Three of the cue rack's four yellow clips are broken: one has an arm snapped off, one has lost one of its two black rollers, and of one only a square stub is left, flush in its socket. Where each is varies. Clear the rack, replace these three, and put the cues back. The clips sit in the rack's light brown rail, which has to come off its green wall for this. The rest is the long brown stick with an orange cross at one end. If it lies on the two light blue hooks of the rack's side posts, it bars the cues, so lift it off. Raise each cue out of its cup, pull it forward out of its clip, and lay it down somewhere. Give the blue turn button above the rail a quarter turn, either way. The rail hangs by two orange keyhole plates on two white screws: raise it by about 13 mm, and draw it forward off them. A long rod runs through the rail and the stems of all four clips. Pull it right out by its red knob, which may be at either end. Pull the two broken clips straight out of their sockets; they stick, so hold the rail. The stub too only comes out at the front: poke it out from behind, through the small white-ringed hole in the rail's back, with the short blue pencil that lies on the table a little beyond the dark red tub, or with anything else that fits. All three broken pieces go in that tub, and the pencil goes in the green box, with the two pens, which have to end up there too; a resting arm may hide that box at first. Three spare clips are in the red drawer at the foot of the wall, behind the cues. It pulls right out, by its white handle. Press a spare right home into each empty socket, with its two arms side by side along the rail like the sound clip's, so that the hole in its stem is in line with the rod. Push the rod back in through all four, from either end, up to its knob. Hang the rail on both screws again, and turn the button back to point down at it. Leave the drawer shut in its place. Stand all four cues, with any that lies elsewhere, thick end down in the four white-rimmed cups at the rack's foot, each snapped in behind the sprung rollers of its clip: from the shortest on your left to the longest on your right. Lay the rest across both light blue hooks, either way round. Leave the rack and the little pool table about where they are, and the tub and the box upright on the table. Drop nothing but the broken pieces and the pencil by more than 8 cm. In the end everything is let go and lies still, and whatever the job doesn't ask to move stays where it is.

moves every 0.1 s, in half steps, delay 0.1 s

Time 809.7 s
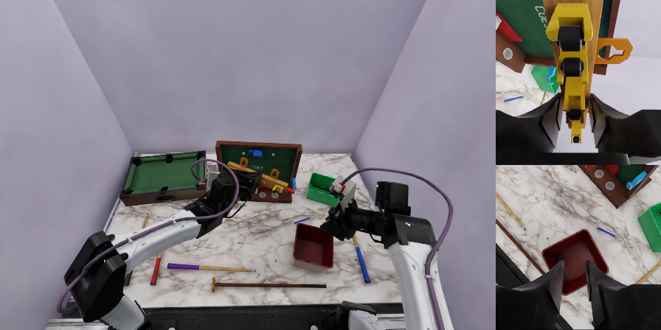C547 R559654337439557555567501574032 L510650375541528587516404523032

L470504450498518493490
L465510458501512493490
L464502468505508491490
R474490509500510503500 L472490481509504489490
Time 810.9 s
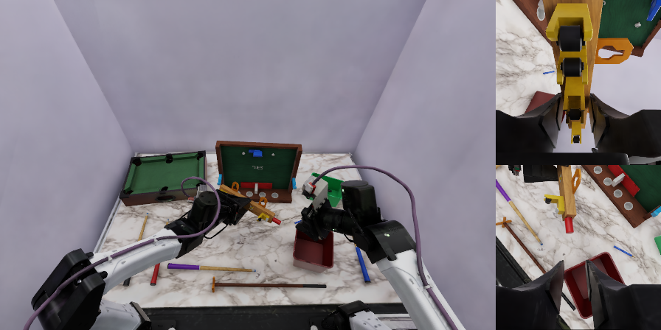C547 R539652336435555553563500577032 L501666361551539576522408532032

R465510507503490497500 L491482495509504492490
R463510512504492498500 L490476502509500492490
R466506521506496500500 L491466511511496494490
R472502526507502501500 L491462513512496492490
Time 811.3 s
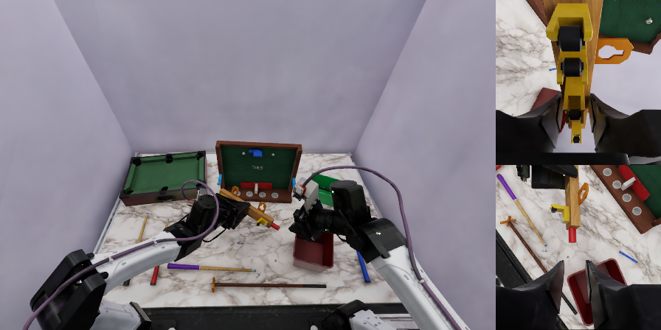C547 R534654336433556549559500581032 L501669359553541574523409534032

R478498526507504501500 L489462512511494494490
R483502517504502501500 L491462511511496494490
R487504512501502498500 L492462512511496494490
R489510506498500499500 L492462512511496494490
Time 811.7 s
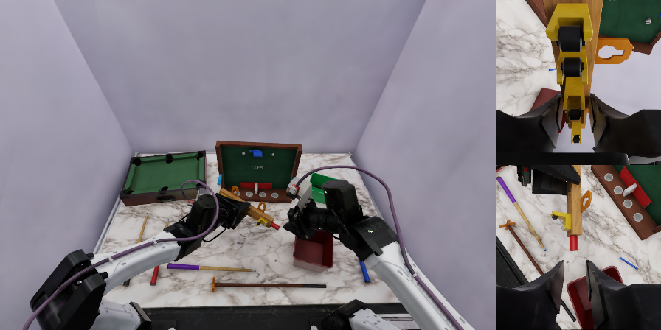C547 R531655337432555549558499582032 L501669359553541574523409534032

R489514501497498497500 L492464512511496494490
R492512501 L494466510511496494490
R493506502 L495472509510498495490
R493502505 L499482507507498495490
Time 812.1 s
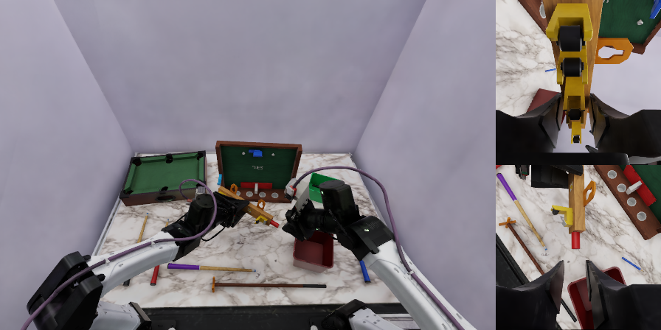C547 R530657337432557547557500582032 L500666360553538576521407531032

R495498506 L499494504
R495498506
R495498506 L500504500
R498498506 L500506500
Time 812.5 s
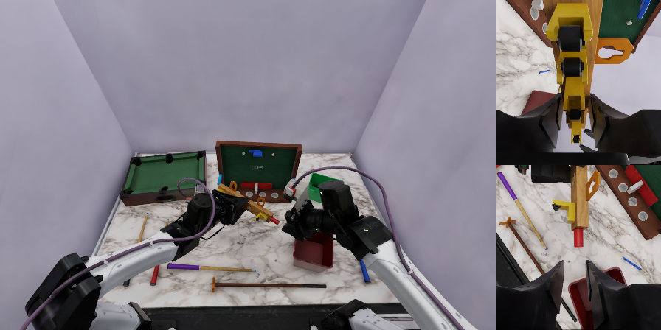C547 R530657337432557546556500583032 L500664360554534577519406529032

R499498504 L500508500
R500496506 L500508500
R500498503 L501508498
L501508498
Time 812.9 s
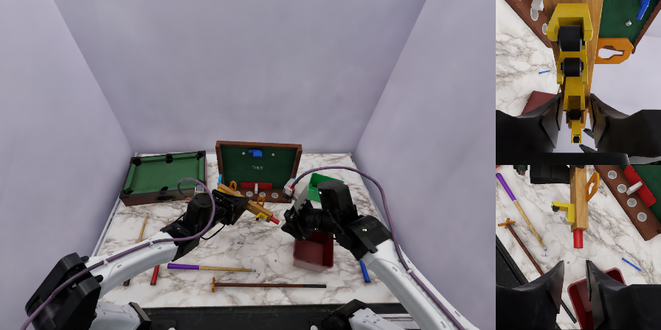C547 R530657338433557547557499582032 L500664361553534577519406529032

L501508498
L500506500
L500506500
L500506500
L501506498
L501504498
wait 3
R487494518506498505500
R477492533512498508500
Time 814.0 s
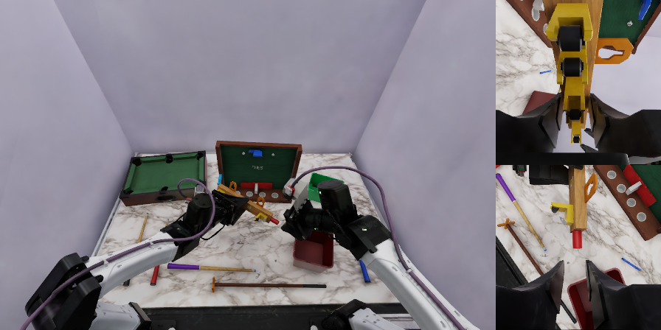C547 R530657338433557547557499582032 L500664360553535577519406529032

R473492537513496509500
R472506532508498507500
R477518523
R481522515499502502500
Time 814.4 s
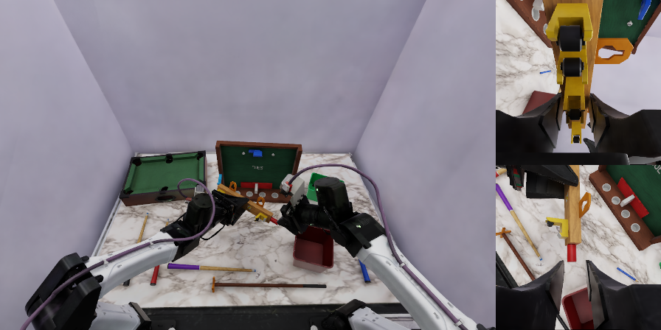C547 R527656342431552550557497582032 L500664360553535577519406529032

R486526509497502500500
R492524506496502499500
R495526503494500498500
R494526500493500496500
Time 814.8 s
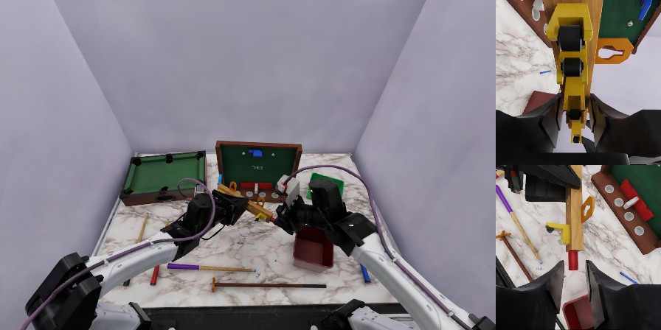C547 R524659344430552549556498583032 L500664361553535577519406529032

R494528498493500496500
R495526496493500496500
R500522497494500498500
R500518500
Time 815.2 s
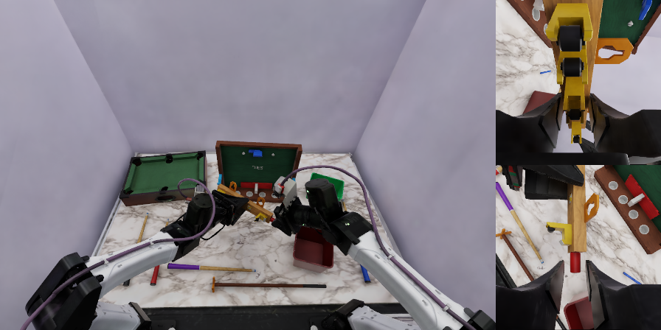C547 R523661343431554547556499583032 L500664361553535577519406529032

R501514498
R501514498
R501512498
R501512498
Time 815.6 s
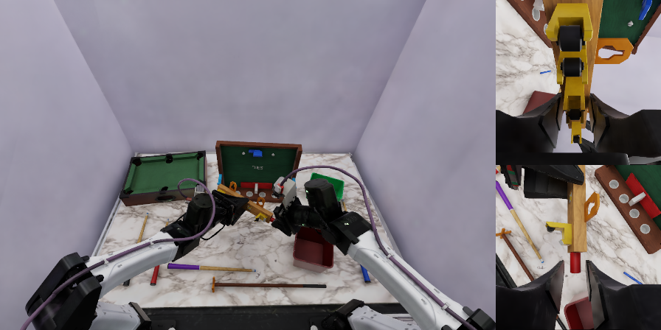C547 R523661343431555547556499583032 L500664361553535577519406529032

R500510500
R502506501
hold
hold
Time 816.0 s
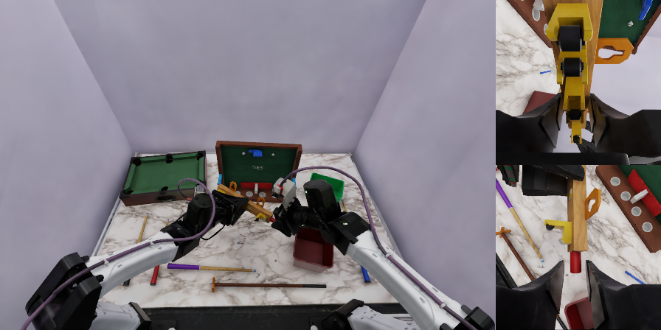C547 R523663343431556546556500583032 L500664361553535577519406529032

hold
hold
R500500500501500498467
R500500500501500498467
R500500500501500498479
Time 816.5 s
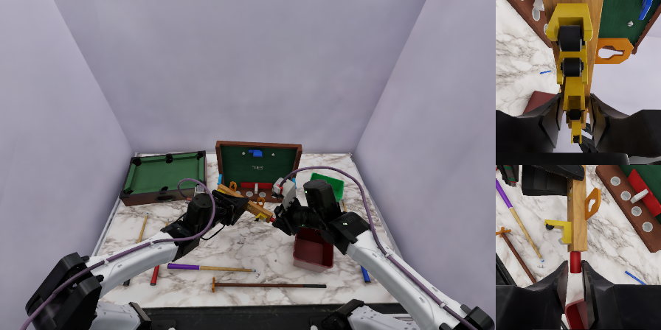C547 R523663343431556546556500583018 L500664361553535577519406529032

R500500500501500498486
R500500500500500500486
R500500500500500500486
R517506475497494497490 L492500503502508501490
R534514452493488496490 L485500505502514501490
R535514451493488496490 L486500504502514501490
R544514440493486496490 L474498512502512501490
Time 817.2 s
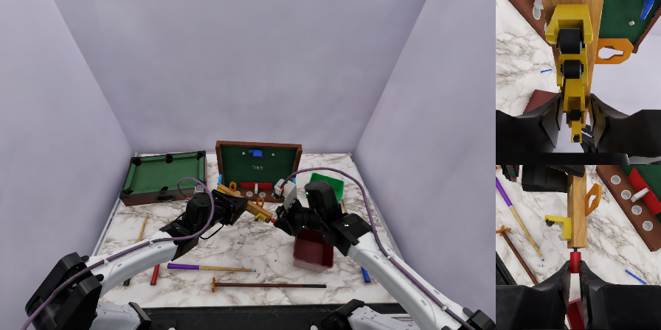C547 R525663342431556546556500583014 L498665361554535576520406529032

R543514436491486498490 L471498515502510501490
R548516430490484499490 L464498519502510501490
R550514424490482499490 L456496526503508503490
R549512423490482502490 L456494526504508501490
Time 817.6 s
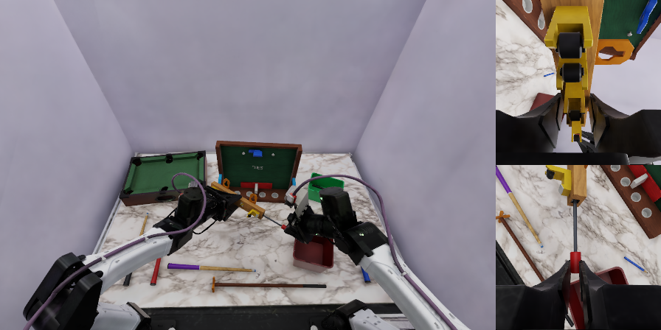C547 R533664336432557546555499583014 L492665365555536575520407530032

R544512419489480504490 L460494524504508501490
R543510424490480505490 L461492527504508501490
R541506427493480505490 L461490529504506501490
R547504432493492505490 L460486534504504501490
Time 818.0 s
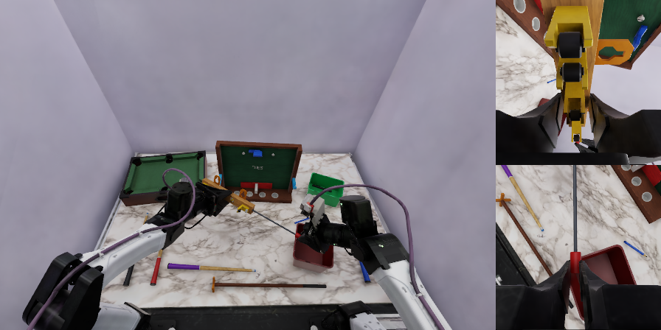C547 R543664330432558545555499584014 L484666370554537575520407531032

R555502434496502505490 L458484535507504501490
R563500441498512506490 L471484527507502501490
R565498448499516504490 L484486518506500500490
R563494465502514504490 L499484507506502500490
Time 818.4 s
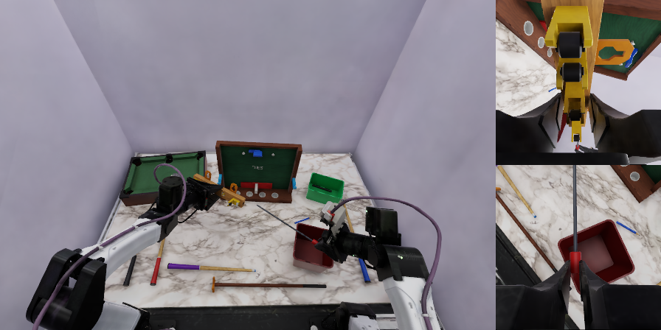C547 R555664325438557553563496578014 L476666376551537577519407532032

R560488481507512504490 L506480502507504501490
R553476494513508503490 L506480502507504501490
R553472509513514503490 L506480502507504501490
R554470518510520504490 L506480502507504501490
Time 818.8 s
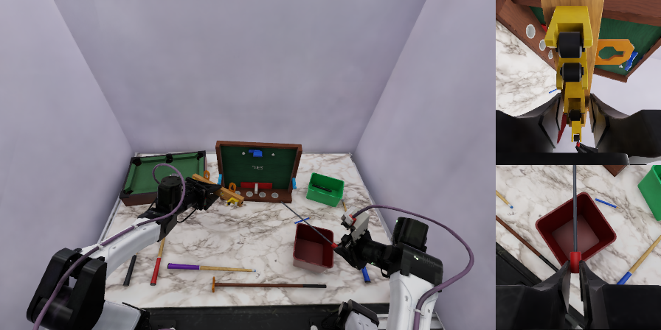C547 R569666323449559563575494566014 L476667376551537578519407533032

R531472516508514507490 L506480502507504501490
R541472520510514504490 L506482502506504500490
R553470525514516502490 L506488500
R573470532517520499490 L504494498
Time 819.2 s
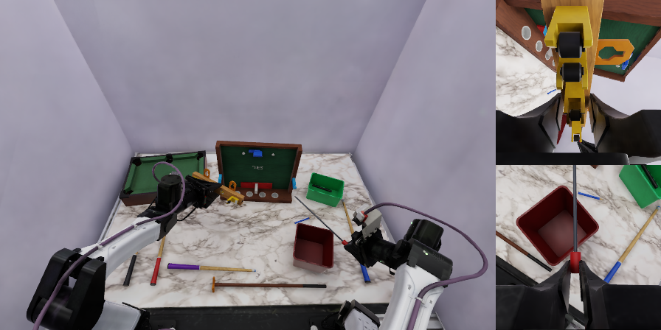C547 R578666326457559568582494557014 L476665377551536578519407530032

R557470529517514499490 L503498497
R557470532516516500490
R562472533514522502490
R563472531513526503490
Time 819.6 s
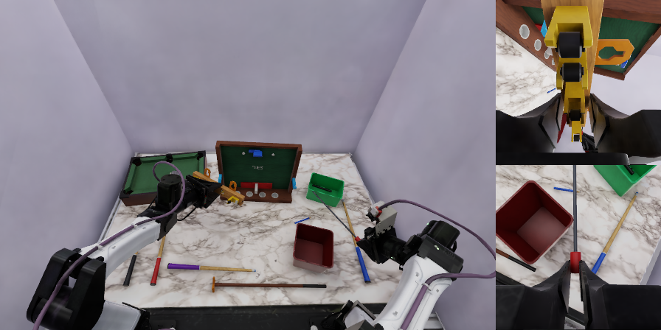C547 R589667329466559573588492547014 L476664376552535578519406530032

R570472535514530502490
R577476536514532502490
R583482536511534502490
R590494534510538504490
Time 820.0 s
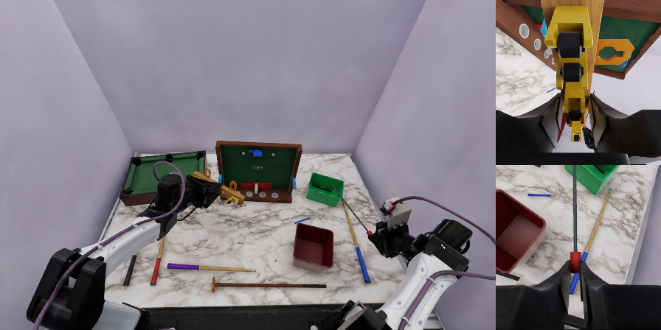C547 R600666334478556580594490533014 L476664376552535577519406530032

R592504535510540504490
R577506528509536505490
R577516528509538505490
R581522529510542504490
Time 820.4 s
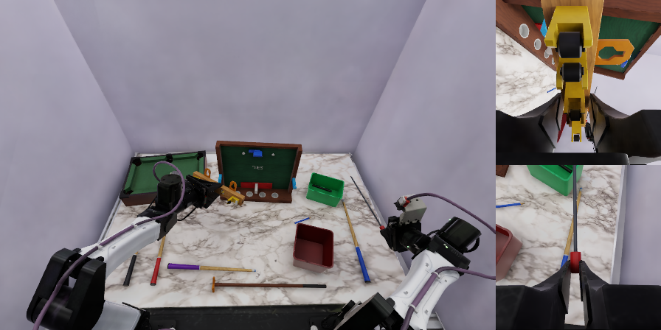C547 R612668339492553584598489516014 L476664376552535577519406530032

R570520524510538504490
R562536523510536504490
R555544522510534501490
R545546518509528502490
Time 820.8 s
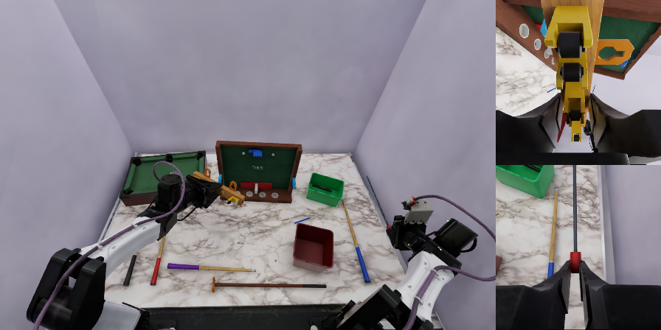C547 R621674342506551586600491499014 L476664376552535577519406530032

R529556515506516500490
R517556517505502497490
R504568517505492494490
R501552514504490495490
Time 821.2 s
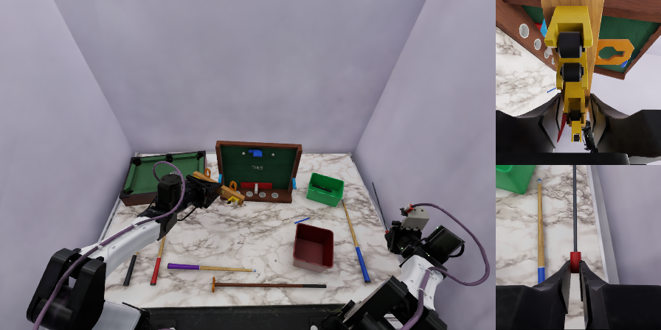C547 R624686342512552585599493490014 L476664376552535577519406530032

R496550510503490497490
R495544509504490495490
R492534509504490495490
R488540505503490500490
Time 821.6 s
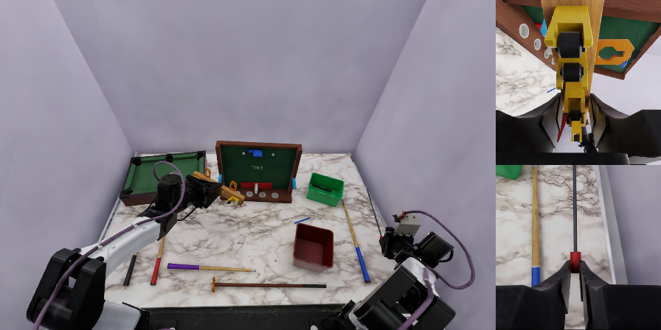C547 R624696342511554584599494491014 L476664376552535577519406530032

R491530508503490500490
R493524508504492498490
R487524502502492501490
R486518501502492504490
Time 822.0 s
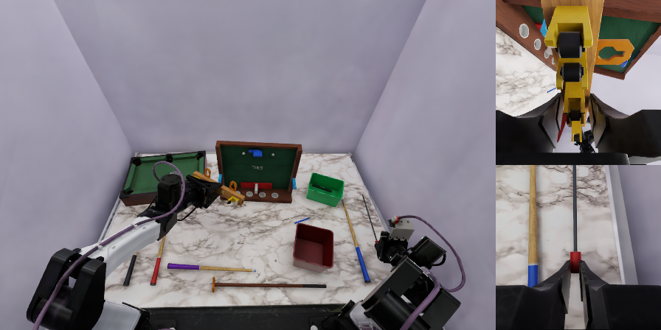C547 R623703342509555583600495492014 L476664376552535577519406530032

R486514501502492504490
R483514501500492506490
R482516500500492506490
R482514500500492506490
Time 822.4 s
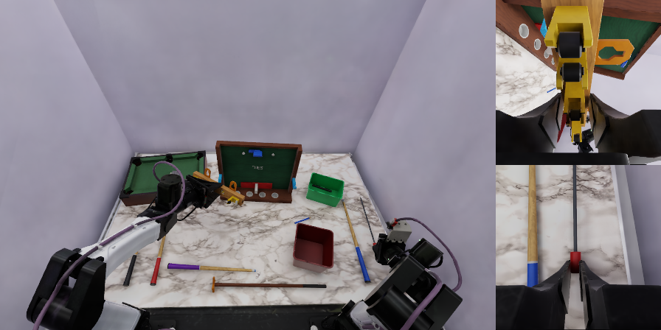C547 R622706341508556582600497492014 L476664376552535578519406530032

R482514500500492506490
R482514500500494506490
R485508502502494504490
R487504502502494504490
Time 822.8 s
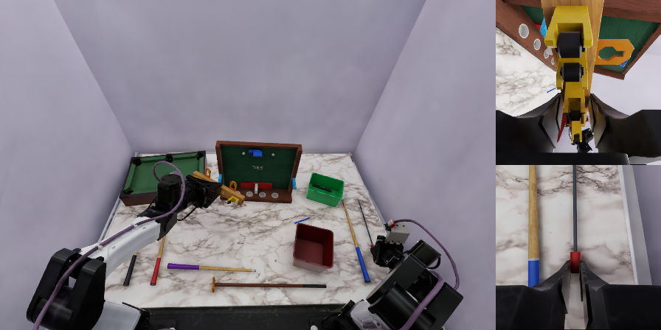C547 R620708340507558581600499493014 L476664376552535578519406530032

R490498505503494503490
R492498503503494503490
R492498503503494503490
R492498503503494503490
R492496503503494503490
R492496503503494503490
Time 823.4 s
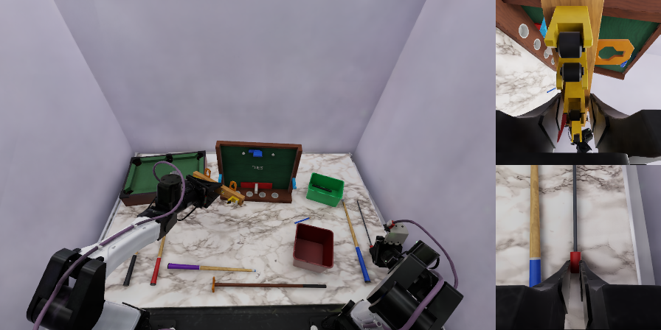C547 R620709340506558581600499493014 L476664376552535578519406530032

R495498503
hold
hold
hold
